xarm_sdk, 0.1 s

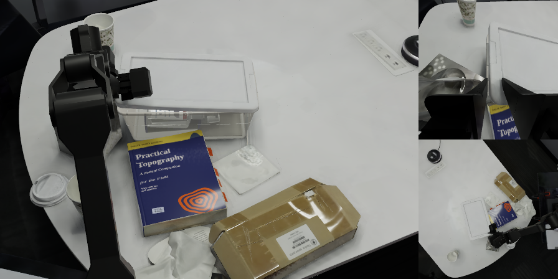R 555 200 154, 64 1 -76, 23 -96 18, 22. Camera -247 -179 922, 67 14 -73, 20 -98 0
arm.set_servo_cartesian([555.5, 199.8, 154.0, 167.0, -38.3, 21.7])
arm.set_gripper_position(213)

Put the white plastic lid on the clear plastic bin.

arm.set_servo_cartesian([555.4, 200.6, 153.6, 167.5, -38.4, 21.4])
arm.set_gripper_position(361)
